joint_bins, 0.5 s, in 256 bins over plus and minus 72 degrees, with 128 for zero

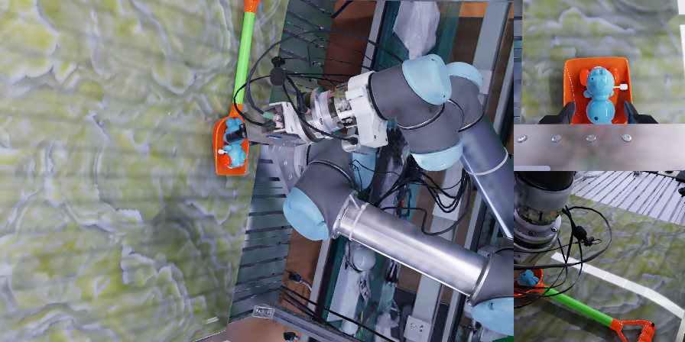R joints -43 -107 129 -95 -72 227, 316 -10 51, 1 41 -91, 100 -3 -1, 62. Camera 1079 -50 634, -81 10 -57, -58 -18 79

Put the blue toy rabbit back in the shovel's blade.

128 125 122 137 128 128 255
